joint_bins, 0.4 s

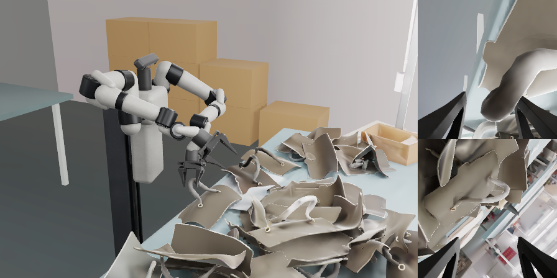R joints -101 89 -100 -104 -24 -2 -17, 489 -398 287, 83 -5 -56, 50 51 70, 59. L joints -62 4 -78 -109 -109 -62 -16, 296 -213 84, 6 -44 -90, 100 3 5, 48. Torso joints 543. Base. Camera 770 -1699 844, -24 91 -34, 97 26 0

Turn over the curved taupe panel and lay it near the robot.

128 128 128 128 128 128 128 171 115 143 145 105 154 116 122 141 128 128 128 128
